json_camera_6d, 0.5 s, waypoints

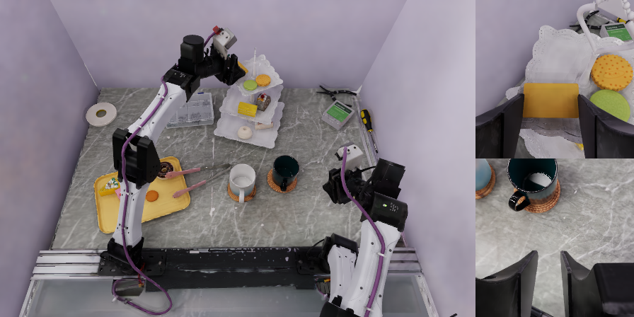R 268 75 836, -38 -31 87, 89 -38 26, 27. L -1 -300 944, 78 -39 48, 60 69 -41, 55. Camera 944, 2 -52 -86
{"right": {"position": [0.268, 0.075, 0.836], "rotation": [-0.250, -0.872, -0.421, 0.889, -0.379, 0.257], "gripper": 0.027}, "left": {"position": [-0.001, -0.300, 0.944], "rotation": [0.173, -0.605, -0.778, 0.596, 0.693, -0.406], "gripper": 0.055}}

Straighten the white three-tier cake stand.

{"right": {"position": [0.268, 0.074, 0.836], "rotation": [-0.251, -0.872, -0.421, 0.889, -0.380, 0.257], "gripper": 0.028}, "left": {"position": [-0.004, -0.303, 0.935], "rotation": [0.173, -0.605, -0.778, 0.596, 0.693, -0.406], "gripper": 0.067}}
